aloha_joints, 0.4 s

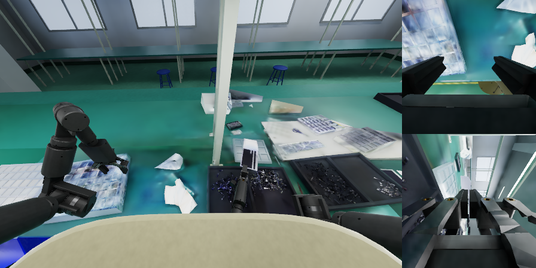R joints -66 96 -2 -79 -58 110 8, 501 -211 129, 93 -36 -8, 8 -2 100, 2. L joints -126 -80 111 -112 -34 140 -39, 460 414 181, -2 -1 -100, -1 -100 1, 78. Torso joints 93. Base. Camera 113 -1 746, 73 2 -68, 0 -100 -3
[-2.202, -1.389, 1.937, -1.952, -0.600, 2.440, -0.673, 1.00, -1.153, 1.673, -0.039, -1.370, -1.020, 1.926, 0.136, 0.03, 0.093, 0.000, 0.000, 0.000]

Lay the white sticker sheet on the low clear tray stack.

[-2.202, -1.389, 1.937, -1.952, -0.600, 2.440, -0.673, 1.00, -1.012, 1.837, 0.253, -0.965, -0.899, 1.720, 0.203, 0.00, 0.093, 0.000, 0.000, 0.002]
